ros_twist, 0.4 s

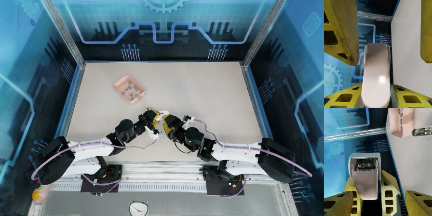R 199 -8 183, 69 71 -15, -17 -4 -98, 54. L 233 27 187, 66 -74 -9, -15 -2 -99, 27. Camera -169 -1 944, 50 1 -86, 1 -100 0

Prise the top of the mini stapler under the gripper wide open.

right_twist: {linear: {x: 0.007, y: 0.007, z: -0.003}, angular: {x: 0.00, y: 0.00, z: -0.01}}
right_gripper: {position: 0.054}
left_twist: {linear: {x: 0.000, y: 0.000, z: 0.000}, angular: {x: 0.00, y: 0.00, z: 0.00}}
left_gripper: {position: 0.000}
